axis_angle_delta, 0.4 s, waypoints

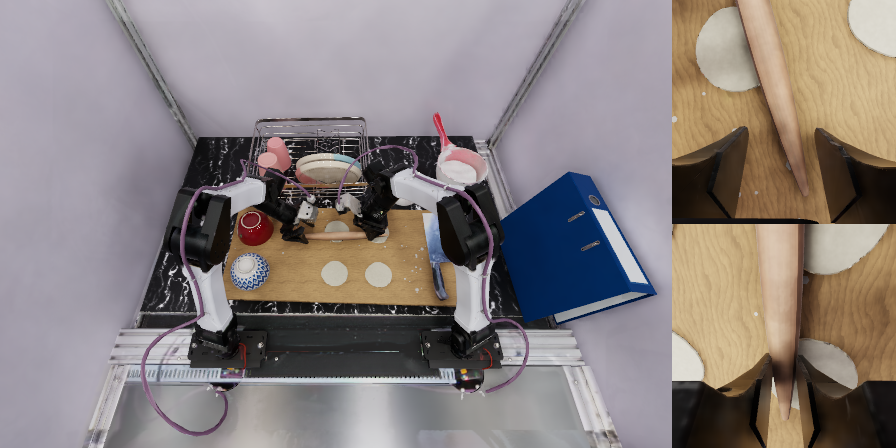R 322 -81 38, -15 42 -89, 99 -1 -17, 20. L 325 107 44, -17 -76 -63, -97 25 -4, 56. Camera -121 11 854, 51 1 -86, 0 -100 -1

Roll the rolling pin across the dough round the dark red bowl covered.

right position: -0.3 0.7 0.1; rotation: 0.98 0.22 -0.01 1.8; gripper: 0.8
left position: -0.1 0.0 0.0; rotation: -0.59 0.81 -0.04 0.3; gripper: 5.6
